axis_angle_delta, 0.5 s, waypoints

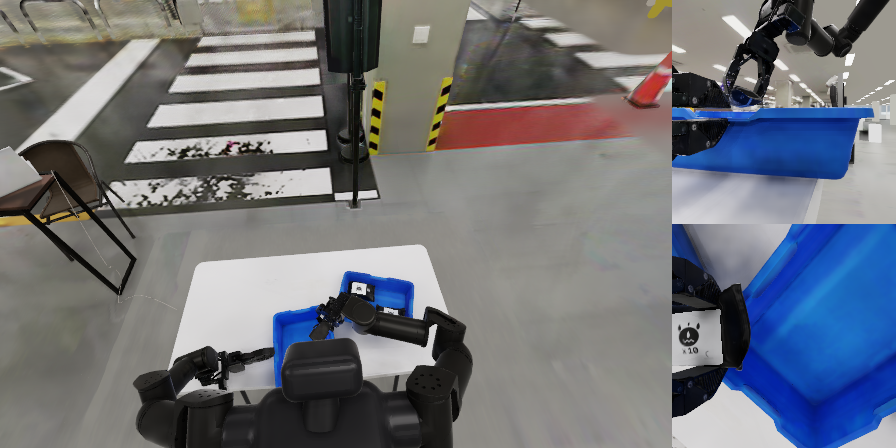R 420 -10 115, 29 21 -93, 55 76 35, 57. L 314 209 75, 20 -98 0, 0 0 -100, 11. Camera -94 -43 1268, 66 -2 -75, -6 -100 -2

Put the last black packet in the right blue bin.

right position: 5.1 -13.0 0.2; rotation: 0.03 0.09 -1.00 35.0; gripper: 1.6
left position: 0.0 0.0 0.0; gripper: 0.0
